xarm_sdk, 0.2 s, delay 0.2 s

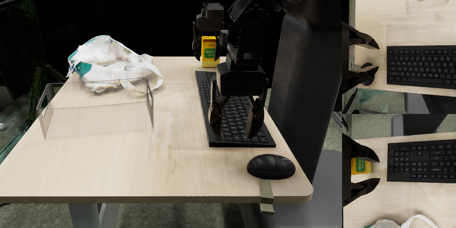R 242 -173 52, -1 0 -100, 100 0 -1, 49. L 242 321 52, 0 0 -100, -100 1 0, 51. Camera 370 847 378, 0 -88 -47, -100 0 0
right.set_servo_cartesian([241.9, -173.1, 51.8, -179.6, 0.1, 89.8])
right.set_gripper_position(439)
left.set_servo_cartesian([241.6, 320.9, 51.7, 179.8, -0.1, -90.6])
left.set_gripper_position(457)

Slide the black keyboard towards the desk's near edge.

right.set_servo_cartesian([241.7, -173.3, 63.4, -179.5, 0.1, 89.8])
right.set_gripper_position(526)
left.set_servo_cartesian([242.8, 322.8, 63.4, 180.0, 0.0, -90.1])
left.set_gripper_position(530)
